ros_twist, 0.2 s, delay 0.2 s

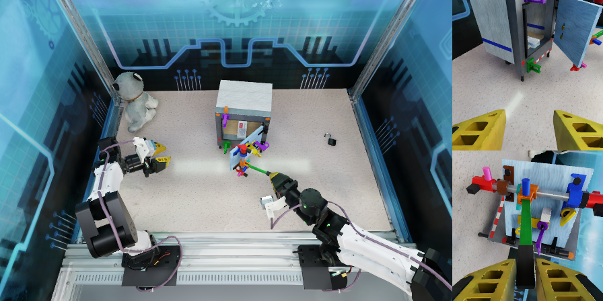R 229 -116 165, 82 53 -23, 12 23 97, 13. L 313 258 183, 47 -83 -28, -87 -49 -2, 39. Camera -151 34 984, 51 1 -86, 0 -100 -1

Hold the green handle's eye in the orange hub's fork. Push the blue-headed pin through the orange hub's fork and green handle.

right_twist: {linear: {x: -0.021, y: 0.001, z: 0.001}, angular: {x: 0.00, y: 0.01, z: -0.18}}
right_gripper: {position: 0.000}
left_twist: {linear: {x: 0.000, y: -0.002, z: 0.002}, angular: {x: 0.00, y: 0.00, z: 0.00}}
left_gripper: {position: 0.040}
